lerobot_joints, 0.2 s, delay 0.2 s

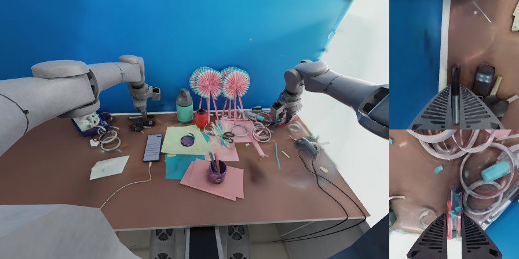R joints -12 -42 -65 -52 -46 11 67, 512 -468 27, 23 -31 -92, 90 43 8, 33. L joints -1 22 89 -36 3 26 -59, 555 309 23, 22 14 -96, -96 -15 -25, 15. Base. Head 0 47. Camera -115 26 627, 68 0 -74, 0 -100 0
{"right_j1.pos": -11.7, "right_j2.pos": -42.2, "right_j3.pos": -65.1, "right_j4.pos": -51.7, "right_j5.pos": -45.7, "right_j6.pos": 11.0, "right_j7.pos": 67.1, "right_grip.pos": 28, "left_j1.pos": -1.2, "left_j2.pos": 22.0, "left_j3.pos": 88.9, "left_j4.pos": -36.1, "left_j5.pos": 3.3, "left_j6.pos": 25.8, "left_j7.pos": -59.0, "left_grip.pos": 12, "forward.pos": 0.0, "left.pos": 0.0, "turn_left.pos": 0.0, "pan.pos": 0.0, "tilt.pos": 47.5}

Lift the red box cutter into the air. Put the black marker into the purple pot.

{"right_j1.pos": -13.6, "right_j2.pos": -53.8, "right_j3.pos": -62.3, "right_j4.pos": -72.4, "right_j5.pos": -43.5, "right_j6.pos": 13.3, "right_j7.pos": 73.1, "right_grip.pos": 0, "left_j1.pos": -4.5, "left_j2.pos": 33.0, "left_j3.pos": 86.7, "left_j4.pos": -58.6, "left_j5.pos": 0.9, "left_j6.pos": 38.8, "left_j7.pos": -63.1, "left_grip.pos": 0, "forward.pos": 0.0, "left.pos": 0.0, "turn_left.pos": 0.0, "pan.pos": 0.0, "tilt.pos": 47.3}
